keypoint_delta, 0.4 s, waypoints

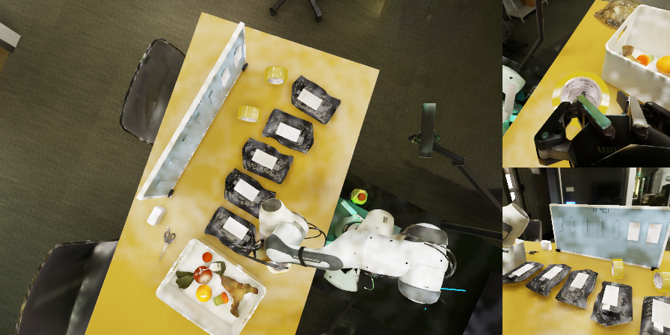R 73 1284 -303, 1 71 -71, -100 0 -1, 62. Camera 1432, 0 100 7, 100 0 0

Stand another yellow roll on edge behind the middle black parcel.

R496507494458499499547499498
